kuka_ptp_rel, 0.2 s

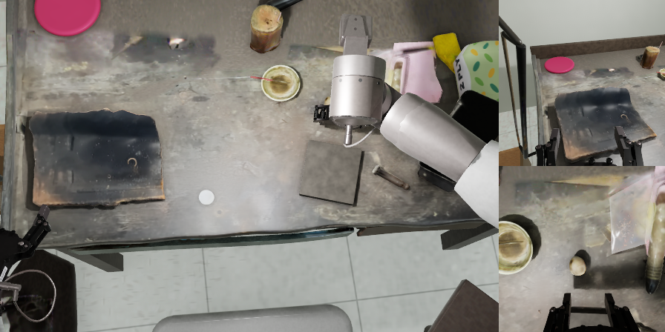R joints 64 31 -83 -75 138 32 -70, 503 -167 43, 18 -4 -98, -20 -98 1, 43. L joints 43 13 -28 -122 -20 11 -31, 359 333 152, 92 -26 -28, -26 -97 5, 70. Camera 162 6 1023, 27 -2 -96, -6 -100 0

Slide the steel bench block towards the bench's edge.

R: PTP_REL {A1 -0.75, A2 0.80, A3 0.03, A4 -1.92, A5 -0.23, A6 -2.40, A7 -0.63}
R: GRIP(42.6)
